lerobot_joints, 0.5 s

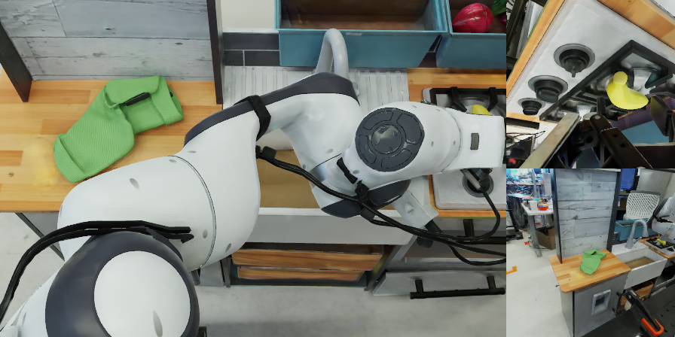R joints 0 100 -57 -59 95 164 -16, 653 -518 85, 38 -53 -76, 81 58 0, 46. Camera 230 -196 922, 41 0 -91, 0 -100 0
{"j1.pos": -0.1, "j2.pos": 100.4, "j3.pos": -56.6, "j4.pos": -59.4, "j5.pos": 94.8, "j6.pos": 164.1, "j7.pos": -16.2, "grip.pos": 54}

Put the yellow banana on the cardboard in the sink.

{"j1.pos": 0.5, "j2.pos": 100.9, "j3.pos": -57.2, "j4.pos": -60.0, "j5.pos": 95.4, "j6.pos": 163.5, "j7.pos": -15.9, "grip.pos": 55}
